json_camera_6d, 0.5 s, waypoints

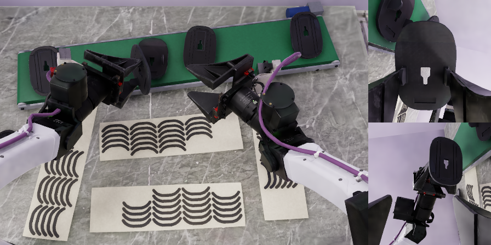R 24 -86 761, -66 -63 41, 3 52 85, 85. L -118 -113 833, 40 -60 69, 23 -66 -71, 64. Camera 863, 2 -39 -92
{"right": {"position": [0.024, -0.086, 0.761], "rotation": [0.752, -0.572, 0.328, 0.028, 0.524, 0.851], "gripper": 0.085}, "left": {"position": [-0.118, -0.113, 0.833], "rotation": [-0.888, -0.441, 0.130, 0.225, -0.664, -0.713], "gripper": 0.064}}

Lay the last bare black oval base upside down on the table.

{"right": {"position": [-0.001, -0.096, 0.767], "rotation": [0.769, -0.549, 0.326, 0.022, 0.533, 0.846], "gripper": 0.086}, "left": {"position": [-0.098, -0.130, 0.787], "rotation": [-0.869, -0.439, 0.228, 0.053, -0.541, -0.840], "gripper": 0.049}}
